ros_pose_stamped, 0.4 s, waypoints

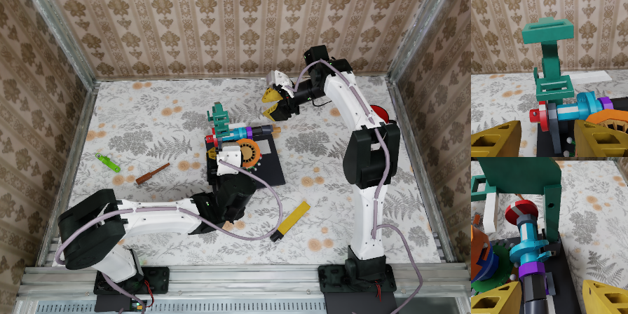R 442 -74 206, 0 86 -51, 100 1 1, 43. L 290 50 214, 98 14 -12, 13 -99 -10, 36. Camera -161 0 965, 50 2 -87, 0 -100 -2
right_pose: {position: {x: 0.4419, y: -0.0736, z: 0.2063}, orientation: {x: -0.608, y: -0.619, z: -0.353, w: 0.350}}
right_gripper: {position: 0.0432}
left_pose: {position: {x: 0.2903, y: 0.0497, z: 0.2142}, orientation: {x: -0.748, y: -0.016, z: -0.659, w: 0.079}}
left_gripper: {position: 0.0363}

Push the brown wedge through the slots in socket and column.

right_pose: {position: {x: 0.4419, y: -0.0736, z: 0.2062}, orientation: {x: -0.609, y: -0.619, z: -0.353, w: 0.350}}
right_gripper: {position: 0.0436}
left_pose: {position: {x: 0.2836, y: 0.0877, z: 0.2052}, orientation: {x: -0.783, y: 0.088, z: -0.607, w: 0.103}}
left_gripper: {position: 0.0350}
